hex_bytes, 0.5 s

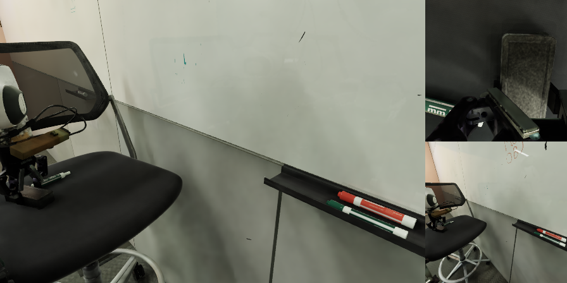R -504 411 612, 1 100 0, -28 0 -96, 50. Camera 305, 0 38 93, 100 0 0

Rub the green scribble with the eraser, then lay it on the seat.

96C6AD3AAA64913915E1E
